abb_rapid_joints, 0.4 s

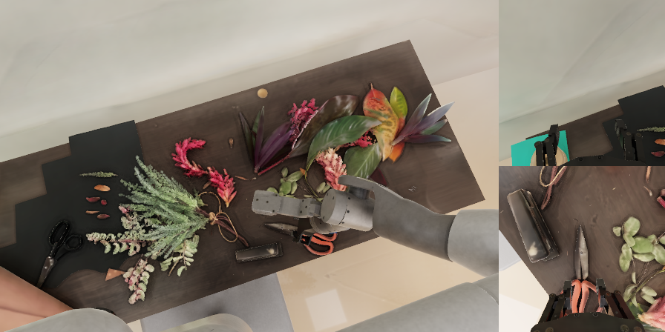R joints 27 86 -78 -123 37 38 13, 205 -277 73, 10 21 -97, 89 -46 -1, 31. L joints 7 25 -19 -116 -9 56 -32, 475 338 249, 81 -19 -56, -25 -97 -3, 72. Camera 115 -140 1018, 26 -8 -96, -28 -96 0
T_ROB_R: MoveAbsJ [26.8,85.9,-77.8,-123.2,37.5,37.9,12.9], vmax, fine, tool0;
T_ROB_R: g_MoveTo 31.4;
T_ROB_L: MoveAbsJ [6.8,25.2,-18.7,-116.4,-8.6,55.6,-32.2], vmax, fine, tool0;
T_ROB_L: g_MoveTo 72.4;

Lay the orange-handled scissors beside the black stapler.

T_ROB_R: MoveAbsJ [31.1,95.4,-74.0,-109.3,41.9,7.3,30.9], vmax, fine, tool0;
T_ROB_R: g_MoveTo 31.2;
